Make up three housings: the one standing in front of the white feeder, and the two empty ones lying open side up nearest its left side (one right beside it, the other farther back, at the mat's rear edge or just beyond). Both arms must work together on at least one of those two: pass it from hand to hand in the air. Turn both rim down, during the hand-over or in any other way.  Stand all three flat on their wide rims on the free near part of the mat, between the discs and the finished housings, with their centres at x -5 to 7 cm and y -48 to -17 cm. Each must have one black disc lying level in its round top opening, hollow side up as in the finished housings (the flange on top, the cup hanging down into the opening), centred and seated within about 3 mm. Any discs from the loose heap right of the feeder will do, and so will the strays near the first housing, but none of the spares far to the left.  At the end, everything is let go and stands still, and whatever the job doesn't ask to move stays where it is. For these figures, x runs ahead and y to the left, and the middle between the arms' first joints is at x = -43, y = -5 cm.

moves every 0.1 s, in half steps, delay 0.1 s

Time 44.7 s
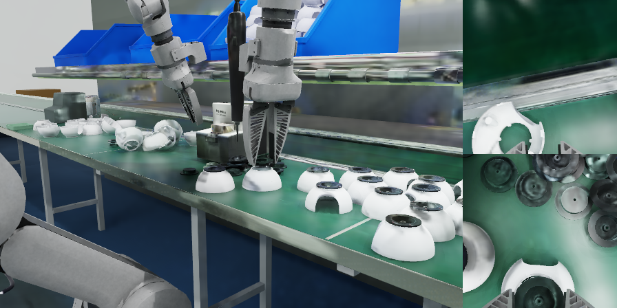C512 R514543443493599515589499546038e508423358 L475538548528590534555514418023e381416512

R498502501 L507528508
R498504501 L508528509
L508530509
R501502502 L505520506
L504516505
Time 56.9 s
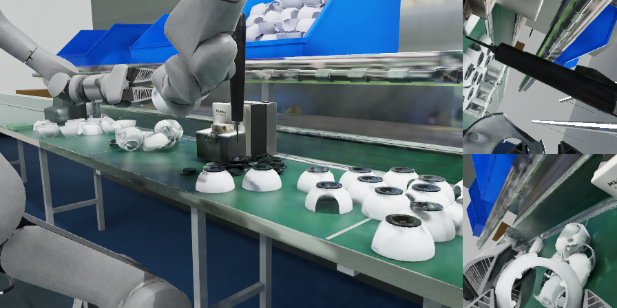C512 R464515481471519594553585499067e501447333 L466508488587495450517409538023e347449513

R519502464498490491500 L451502530500500500540
R526504469498486486500 L438502536500500500540
R525506480499490487500 L454504527501500502529
R525506480498488486500 L454500527500498503512
R527512471497482481500 L443494532498500501506
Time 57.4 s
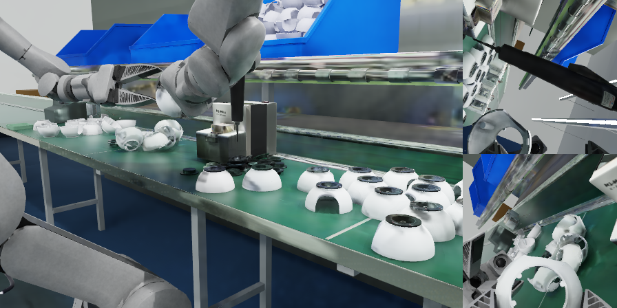C512 R468516474464523590560580503067e500443328 L455508494586495450517409538066e344448513

R529510475498486483500 L447496531
R533512471497484481500 L453496528
R534516462496478477500 L450494528
R542516460496476474500 L469498519
R542514460496476474500 L488502508
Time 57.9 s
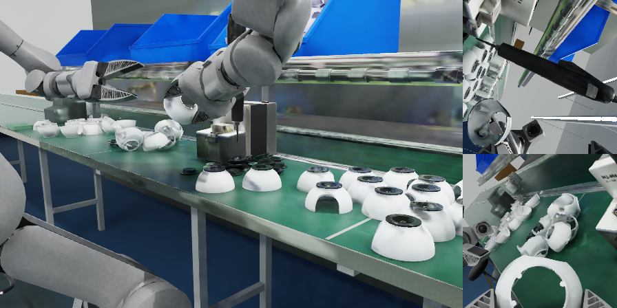C512 R474520465454533582572568514067e500439328 L443505501586495450517409538069e340446513

R542516460496476474500 L496502501
R539516460496476474500 L497502500
R539516460496476474500 L497502500
R539514460496476474500 L497502500
R541516459496476474500
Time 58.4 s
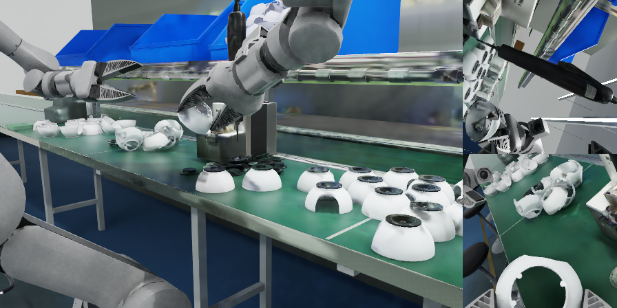C512 R483524454445547569581551530067e502434331 L443505501587495450517409538069e340446512

R541516459496476474500
R541514461496476474500
R539512463496476474500
R539512463497476473500e501496504
R541512461497476473500e500498500
